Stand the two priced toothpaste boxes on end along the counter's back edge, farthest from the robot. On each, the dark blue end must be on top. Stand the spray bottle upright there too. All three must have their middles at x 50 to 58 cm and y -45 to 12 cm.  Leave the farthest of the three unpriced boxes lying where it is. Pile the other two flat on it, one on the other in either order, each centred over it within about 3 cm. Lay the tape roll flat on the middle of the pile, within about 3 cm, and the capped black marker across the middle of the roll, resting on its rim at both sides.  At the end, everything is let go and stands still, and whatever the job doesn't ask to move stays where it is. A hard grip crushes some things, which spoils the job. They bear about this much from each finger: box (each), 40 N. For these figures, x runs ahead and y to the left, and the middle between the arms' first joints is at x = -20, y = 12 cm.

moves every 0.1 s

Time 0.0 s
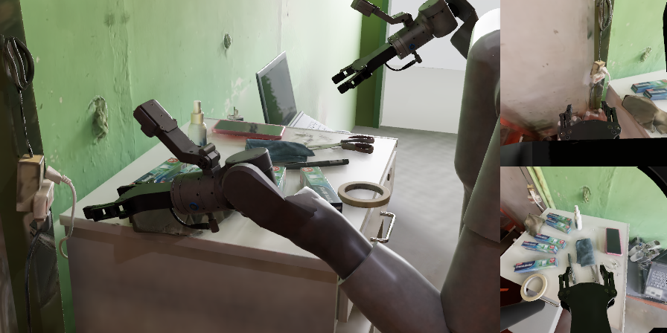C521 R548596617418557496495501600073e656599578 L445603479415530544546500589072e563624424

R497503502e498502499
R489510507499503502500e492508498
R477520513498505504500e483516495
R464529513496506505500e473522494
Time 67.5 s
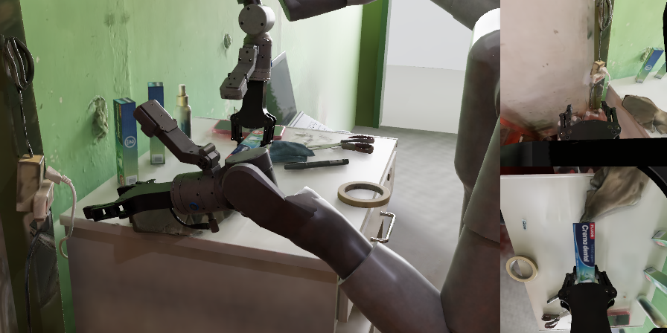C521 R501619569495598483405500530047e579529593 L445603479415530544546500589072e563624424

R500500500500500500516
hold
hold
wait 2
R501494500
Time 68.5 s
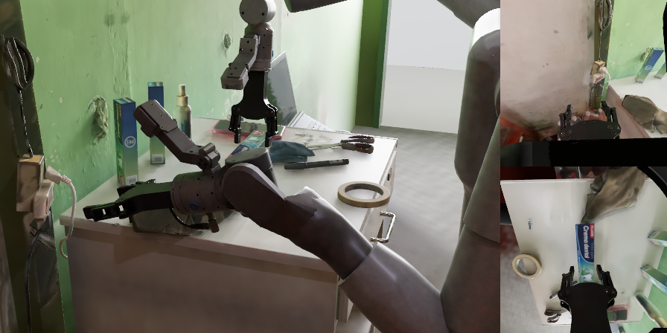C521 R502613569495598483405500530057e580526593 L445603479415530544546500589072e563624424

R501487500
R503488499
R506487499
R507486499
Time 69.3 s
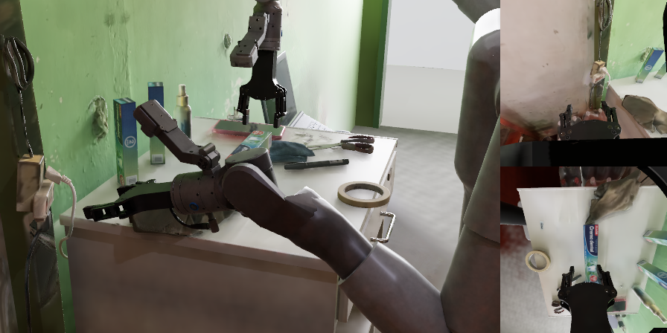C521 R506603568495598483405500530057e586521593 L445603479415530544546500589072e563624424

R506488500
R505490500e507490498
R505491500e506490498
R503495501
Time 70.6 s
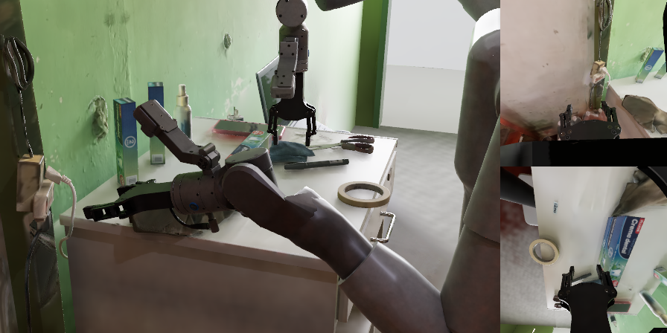C521 R524616568502600494401502513057e594524599 L445603479415530544546500589072e563624424

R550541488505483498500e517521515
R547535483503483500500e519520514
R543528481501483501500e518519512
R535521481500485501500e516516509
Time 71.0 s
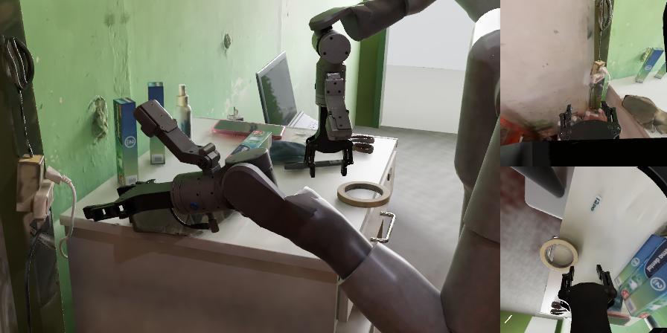C521 R541629562502600499401502489057e601532604 L445603479415530544546500589072e563624424

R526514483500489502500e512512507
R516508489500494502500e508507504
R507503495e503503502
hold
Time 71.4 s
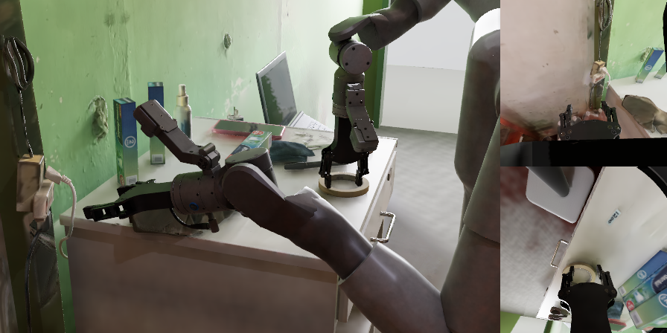C521 R547632559500600499402500481057e604534605 L445603479415530544546500589072e563624424

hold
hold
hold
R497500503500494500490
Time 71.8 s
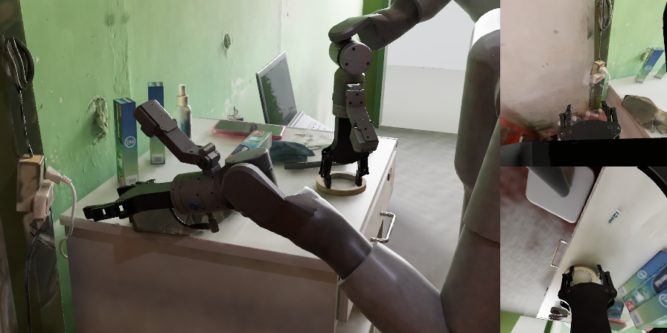C521 R547632559500600499402500479055e604535605 L445603479415530544546500589072e563624424

R495500506500488500490
R495500507500489500483
R495500506500491500488
R495500506501491499493
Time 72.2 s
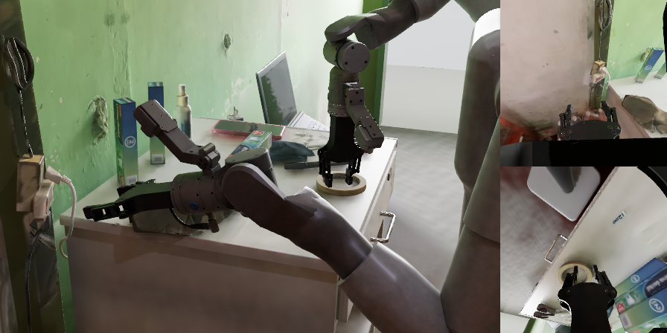C521 R545632561500600499407499464037e603534605 L445603479415530544546500589072e563624424

R495500507501491499500
R496500506500492500500
R497500505500493500500
R497500505500494500500
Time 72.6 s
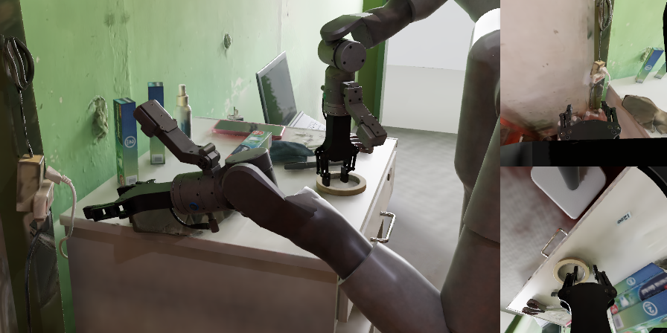C521 R543632562500600499411500454037e603534605 L445603479415530544546500589072e563624424

R496500505501494500500
R496500504501494500500
R497499504500494500500
R498499504500495500500
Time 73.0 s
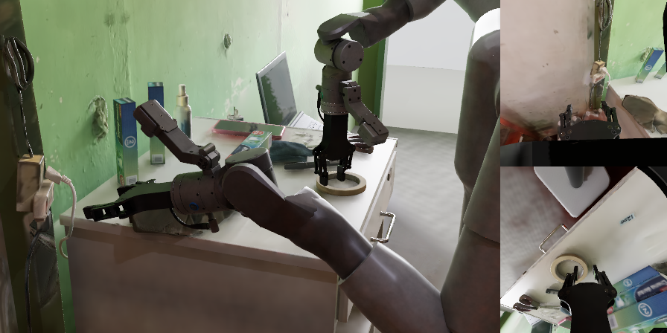C521 R542632564500600499416500445037e602534605 L445603479415530544546500589072e563624424

R497500504500496500500
R497500504500495500500
R496500504501494500500
R497500504501494500500
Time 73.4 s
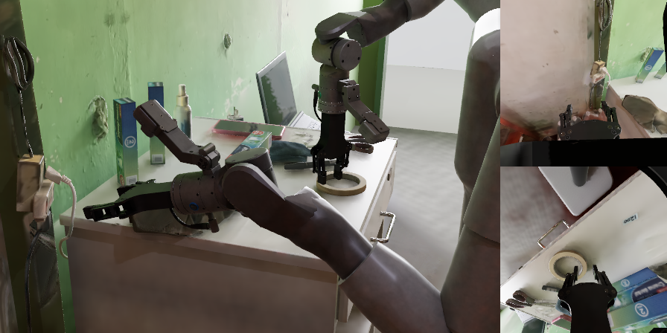C521 R541632565500600500421500439037e602533605 L445603479415530544546500589072e563624424

R497500504500494500500
R497500504500494500500
R498500503
hold
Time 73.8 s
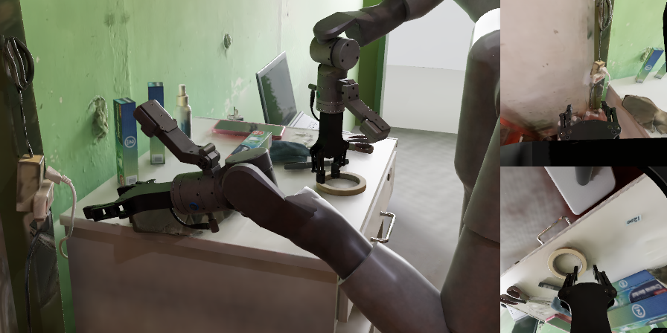C521 R540632566500600499425500434037e602533605 L445603479415530544546500589072e563624424

hold
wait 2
R499503501
R499505501
R501506500
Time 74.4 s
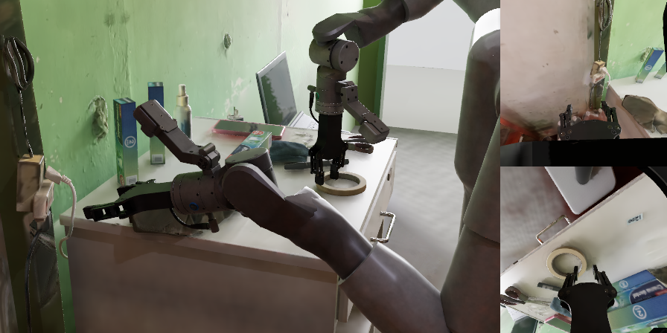C521 R540633566500600500425500434037e601534605 L445603479415530544546500589072e563624424

R501506500
R501505501
R501505501
R501505500
